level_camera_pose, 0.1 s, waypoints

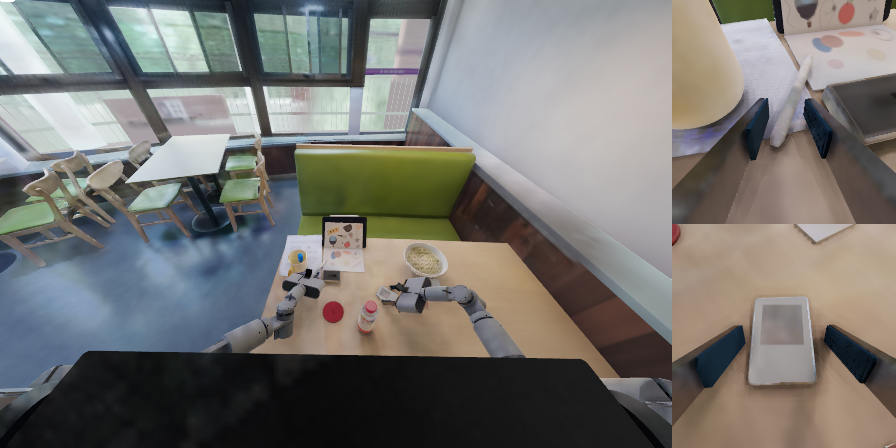R 255 827 416, -53 77 37, 57 0 82, 82. L -101 826 523, 19 59 79, 97 1 -25, 34. Base. Camera 843, 1 68 73, 100 -1 0
R564707354447577537557500582082 L475706381519559579597501475034 B500500500

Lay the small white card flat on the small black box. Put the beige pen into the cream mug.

R563707354447577536557501582048 L475706381520559578597500475000
